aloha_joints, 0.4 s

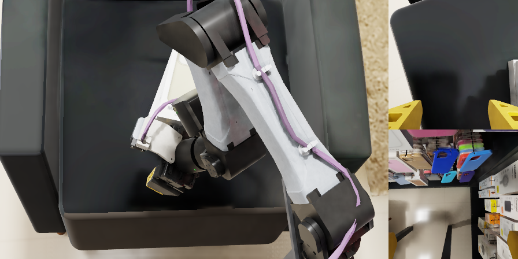R joints -13 77 98 -83 -6 -11, 274 -254 617, 47 0 -88, -1 -100 -1, 93. L joints 121 161 37 61 -20 -32, -198 431 75, -52 20 -83, 37 93 -1, 53. Camera -271 14 1236, 11 38 -92, 99 -9 8
[2.107, 2.803, 0.654, 1.058, -0.350, -0.557, 0.57, -0.225, 1.346, 1.709, -1.456, -0.101, -0.185, 1.00]

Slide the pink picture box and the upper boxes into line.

[2.105, 2.782, 0.666, 1.038, -0.349, -0.560, 0.57, -0.225, 1.346, 1.709, -1.456, -0.101, -0.185, 1.00]
